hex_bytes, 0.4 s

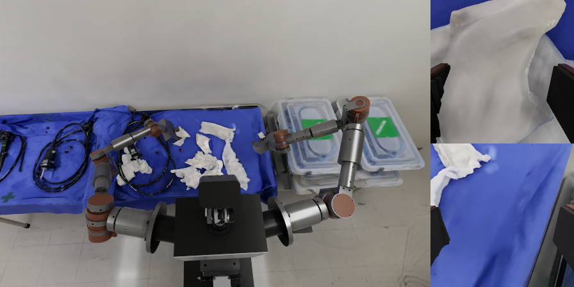R 259 1124 657, -21 76 62, 85 -17 49, 71. L -249 1289 793, 42 86 29, 38 12 -92, 58. Camera 1321, 0 87 49, 100 0 0

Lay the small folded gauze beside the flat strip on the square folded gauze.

80080080080080080000083E7D87A88148287FF00D
